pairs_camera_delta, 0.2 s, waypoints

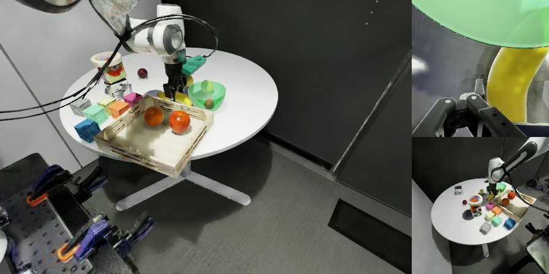R -121 -161 873, -1 75 67, -43 60 -67, 65. Camera 490, -1 -73 -68

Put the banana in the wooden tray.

position x=+3 y=-1 z=+5 rotation rx=+1.1 ry=+1.0 rz=-0.7 grip=-45
